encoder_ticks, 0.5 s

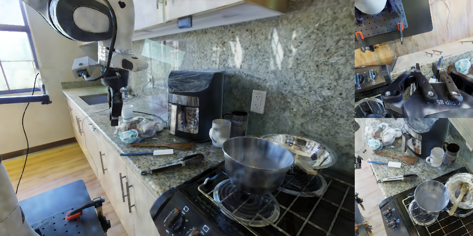R joints 6 -37 8 -160 18 119 16, 300 120 236, -9 18 -98, 25 96 16, 36. Camera 134 -414 420, 59 74 -33, 78 -62 -1
2111,1625,2143,233,2251,3403,2226,36

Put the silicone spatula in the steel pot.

2112,1760,2258,253,2264,3571,2383,36
